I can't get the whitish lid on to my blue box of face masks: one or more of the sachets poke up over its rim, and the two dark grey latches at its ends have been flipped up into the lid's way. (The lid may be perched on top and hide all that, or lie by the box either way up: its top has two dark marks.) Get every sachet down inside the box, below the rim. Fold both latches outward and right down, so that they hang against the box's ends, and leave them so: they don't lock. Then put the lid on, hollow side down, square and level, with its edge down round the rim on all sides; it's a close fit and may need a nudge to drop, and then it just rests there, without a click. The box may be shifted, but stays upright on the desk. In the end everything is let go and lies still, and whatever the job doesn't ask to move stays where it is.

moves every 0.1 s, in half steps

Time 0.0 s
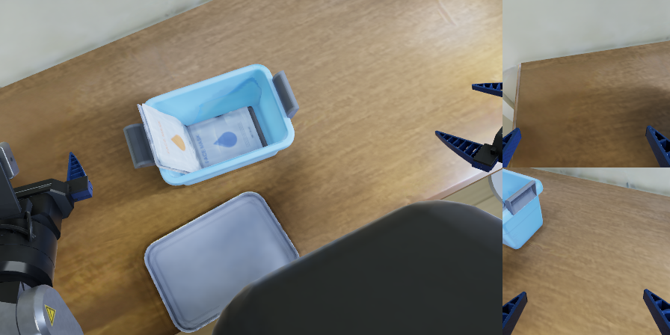C574 R583661319437558552565501576101e617633220 L421659295474556579595503530101e457657193

R488500502500494500500 L506502503500508500500
R477502507500488498500 L511502506498516500500
R470500510500484498500 L509504505496520501500e437482476
R475500509500486498500e529476522 L507502505498518502500e429476471
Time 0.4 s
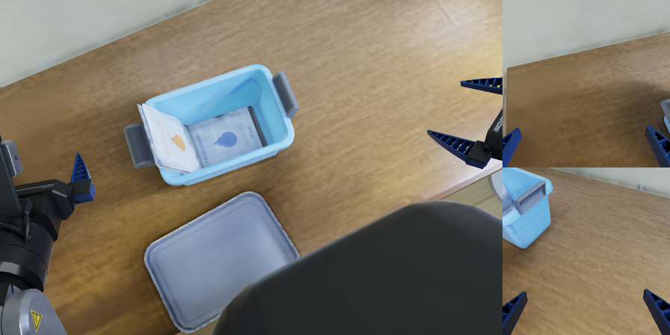C574 R578661321434558547559501581101e619632224 L423659297483557581598503519101e450655190

R475500509500488498500e529472522 L507504505498518504500
R475506503499486496500 L511506506496518501500
R473504507498486498500 L511504507496520501500e451476488
R473502509500486498500 L509500507498518502500e449474485
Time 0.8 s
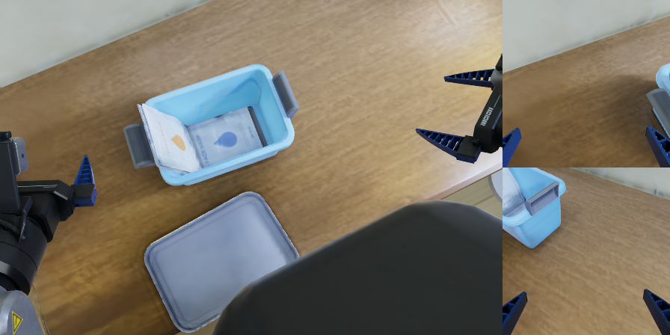C574 R573662322431560541551500586101e623629229 L426660298493558581600504505101e440651188

R473500509500486498495e518484531 L509504505498516502494
R473500509500486498495e520482533 L513504506498518500494
R473504509500486498500 L513502508498520500500
R475502509500486498500 L507500507498518502500e460474495
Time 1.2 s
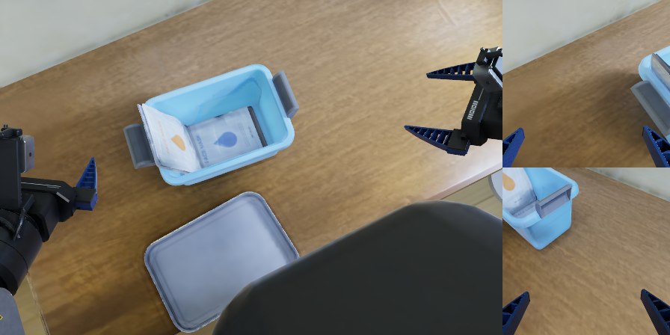C574 R568662324428561534542500591097e626627236 L429660299504560580600504491096e434647187

R473500509500486498500 L507500507498516502500e458470495
R471500508500486498500 L511504506498518502500
R471500508500484498500e513484540 L513504508498520502500
R475500509500486498500e513480536 L509502507498518500500
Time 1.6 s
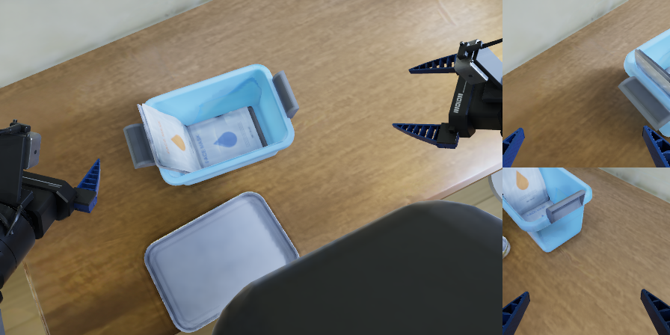C574 R562663325426562526533499594097e627625243 L431661300515561578597505478096e428642188

R477502509500488498500 L511502507498518500500
R473502509500486498500 L511502507498518502500
R471500508500484498500 L513502508498520502500e472476513
R473500509500486498500 L511504506498518502500e474476511
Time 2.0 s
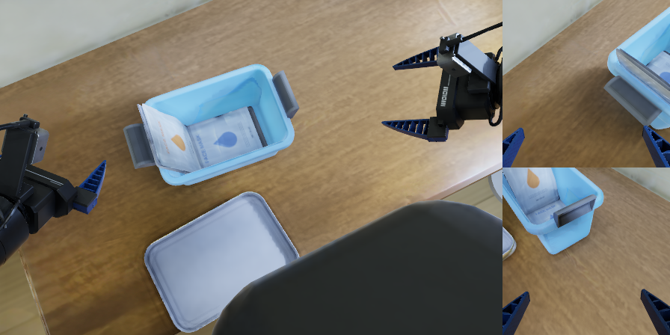C574 R557663327425563519524499597097e628624251 L434661301525562574593505465096e424639190

R473500509500488498495e503484539 L509504505498516502500
R473500509500486498495e503480541 L511502506498518500500
R473500509501484496500 L511502507496520499500
R475500509500486498500 L509504507496518501500
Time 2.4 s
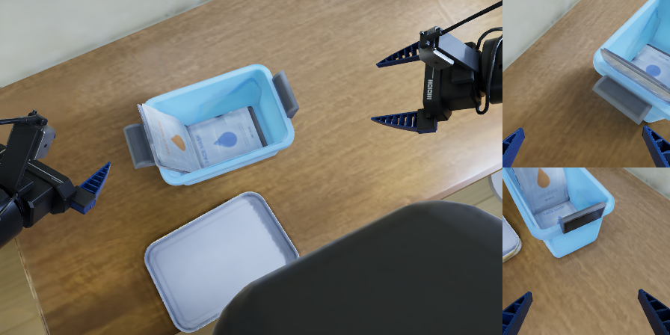C574 R552663328424564512514499599092e627621259 L436662303534563569588505452096e420636194

R475500509500486498500 L511502507498518502495
R473500509500486498500 L513502506498518500495e479476519
R470498510502486498500 L513502506498520500500e477472521
R473500509500488498500e495480540 L509504505498518502500
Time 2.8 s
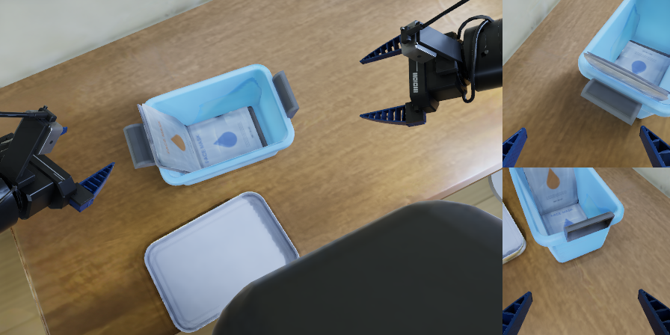C574 R546664330424565505505499600092e625621267 L439662304543564563580504441092e417632199

R475500509500486498500e495476542 L511504506496518501500
R475502509500486498500 L513504506496518501500
R472500511500486498500 L513502508498520502500e486474528
R475498509500486498500 L513502506498518500500e485470524
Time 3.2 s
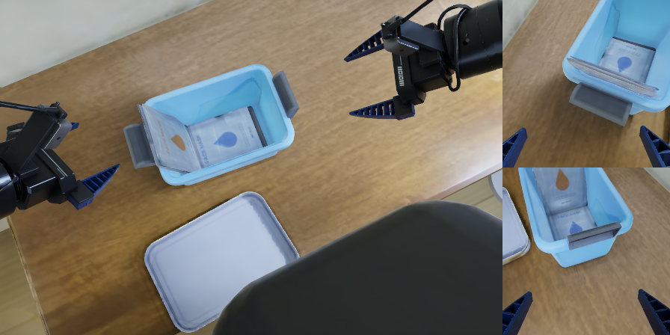C574 R541664331425566497495499600092e622618275 L442663305551566555571504430092e416629205

R472498511500486498500 L509502507498516502500
R470498510500486498500e482480542 L511502507498518502500
R470498510502486498500e482476542 L513502508496520499500
R478500511502488498500 L513502506496518499500e492472533
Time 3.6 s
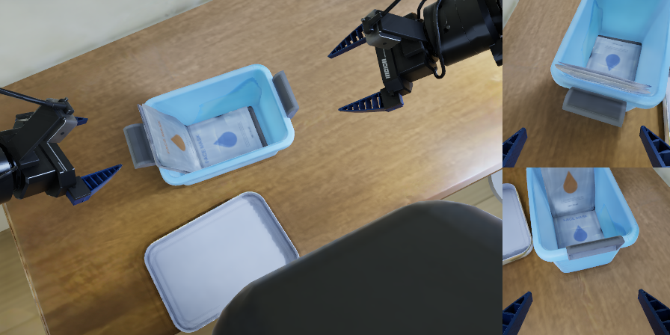C574 R536664333427567490486499599092e618616282 L444663306557567547561502421092e415625211

R479500509500488498500 L511502506498516500500e488468527
R477498507500490498500 L505504505498514502500
R477498507500490500500e482484528 L507502505498512502500
R481500506500490500500e484480526 L509500505498512502500
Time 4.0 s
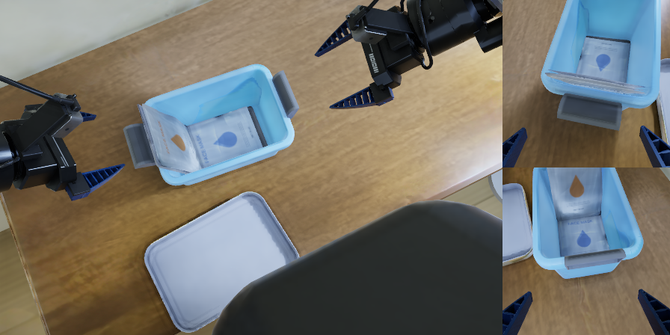C574 R531664334428568484478500598092e614615288 L445664307561568540553502415092e414621216

R487502508500492498500 L510502503498512500500e495474520
R487498506500494498500 L508502503500510500500e492472517
R487498504500496500500 L500504502500506502500
R490500503500496500500 L504502502498506500500
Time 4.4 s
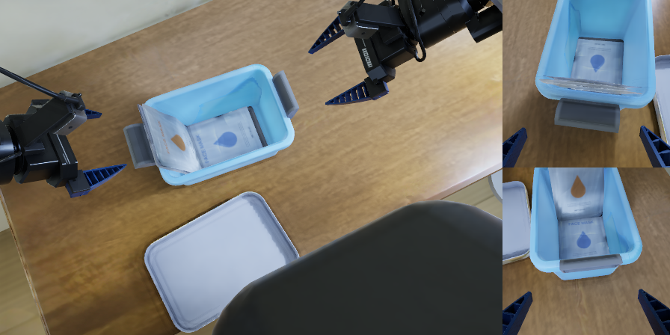C574 R529664335429568481475500597092e611613291 L446664307564568536548502412092e413617219

R490502503500494500500e492482515 L506500503498508500500
R489500505502494500500e494478517 L506500503500508500500e496478514
R495500507502496498500 L506500503500506500500e494476511
R494500503500496498500 L500504500498504504500
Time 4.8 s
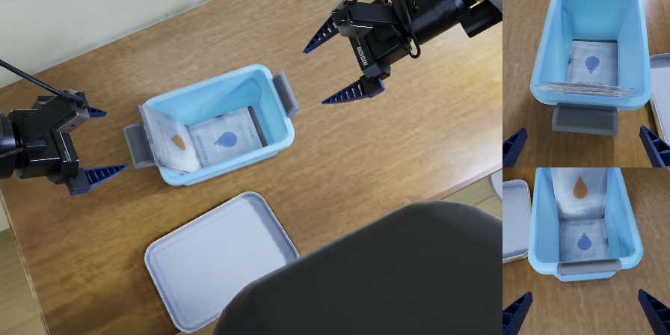C574 R528665335430569479471500596092e609611294 L448664307565569532543501410092e413614222

R492500503 L502502502498504502500
R490500503500496500500 L504500502500506500500
R492500503e492484513 L504500501500506500500
R492500503500496500500e492480513 L504502501498506500500e498480512
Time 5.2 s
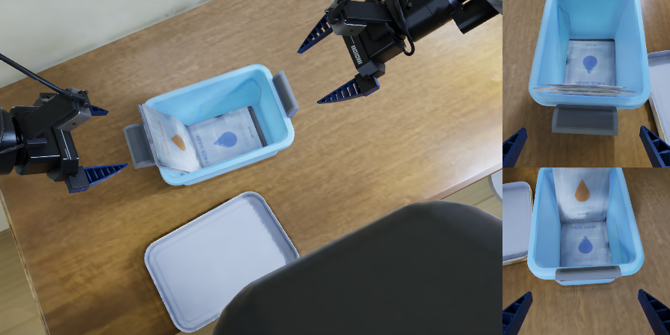C574 R526665335431569477469500595092e607610296 L448664308566569529540501408092e414613224

R495502505502496498500 L506502501e498476514
R494500503502496498500 L500502502500504502500
R492500501500494498500 L502502502500506502500
R492500503 L504500502498506500500
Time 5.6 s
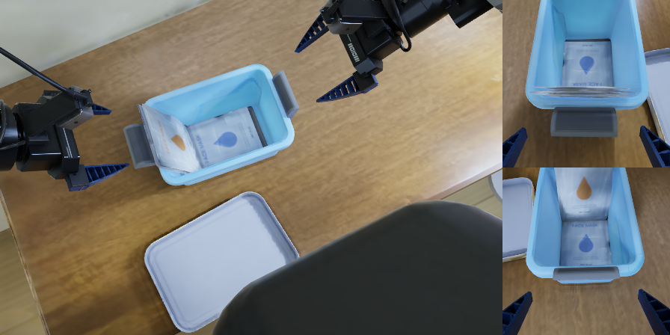C574 R525665336433570475466500594092e606609297 L449665308567569527537500407092e414610227

R492500503 L504500501
Re499486506 Le498486504
Re499486504 Le496486501
R504500502
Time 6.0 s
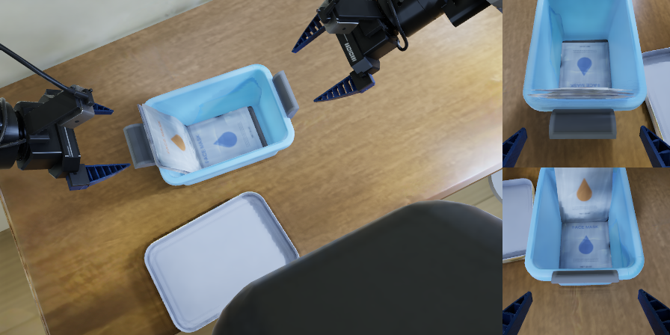C574 R524665336433570475465501594092e605607298 L449664308568569526536500407092e414609228

hold
hold
hold
hold
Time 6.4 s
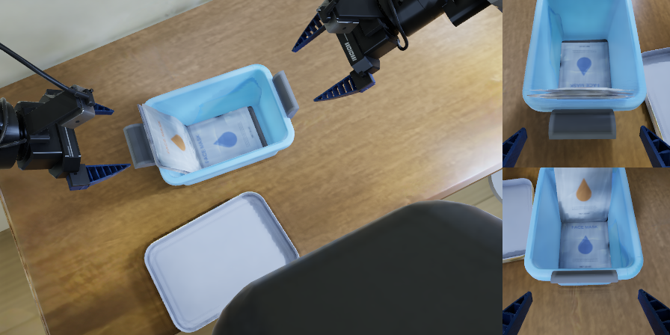C574 R524665336433570475465500594092e605607298 L449665308568569525535500406092e414609228

hold
hold
hold
R488500496500500500488 L504508502502502498500
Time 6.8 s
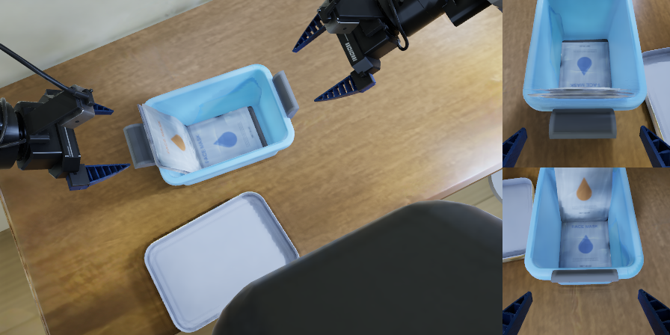C574 R524665336433570475465500594089e605607298 L449665308568569526535500406092e414609228

R477502491500500500488 L507518505502502496500
R472504486500500498493 L510524503501500494500
R481504489 L506516501
R479502489500498500490 L506516501501500496500
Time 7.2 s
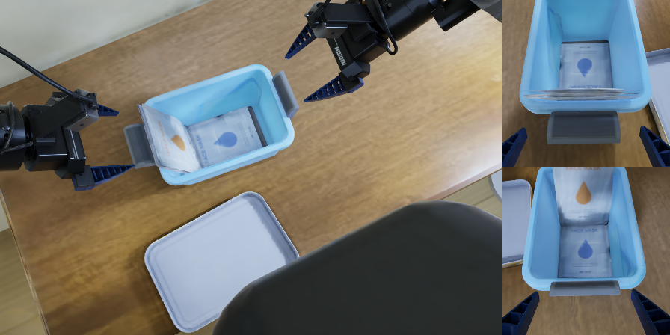C574 R520665335433570476466500594078e604608299 L450668309570567526535500406092e416611229

R475504489500500500490 L510520503503500494500
R470504484500500500495 L510524501501500492500e507506507
R481502489e495492505 L506516501e501496506
R481506489500498500491e493494507 L504510501
